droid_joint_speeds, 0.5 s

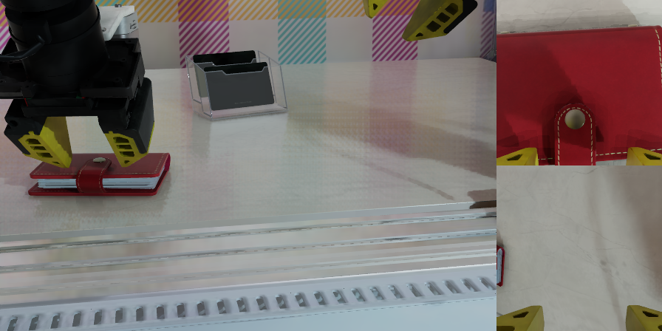R joints 16 66 44 -48 -27 21, 209 -168 126, 17 51 -84, 5 -86 -51, 39. L joints -75 74 30 -31 -24 -58, 123 105 36, 44 -12 -89, -23 -97 2, 43. Camera -390 60 180, 94 -14 -30, -15 -99 -1

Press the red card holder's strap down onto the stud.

[0.01, 0.01, 0.00, 0.00, 0.01, 0.01, 0.57, 0.00, 0.00, 0.00, 0.00, 0.00, 0.00, 0.53]
